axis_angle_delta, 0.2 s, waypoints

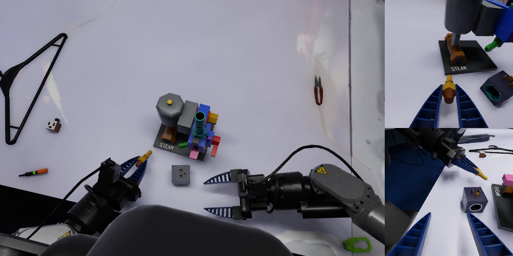R 225 -42 59, -22 91 -35, 97 23 -1, 61. L 274 166 48, 87 -31 -39, -27 -95 15, 22. Camera 127 -17 776, 36 8 -93, 22 -98 0

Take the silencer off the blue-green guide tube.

right position: 0.0 0.0 0.0; rotation: 0.81 0.18 -0.56 0.1; gripper: 6.2
left position: -1.4 0.1 -1.0; rotation: 0.59 -0.57 0.57 7.2; gripper: 0.0
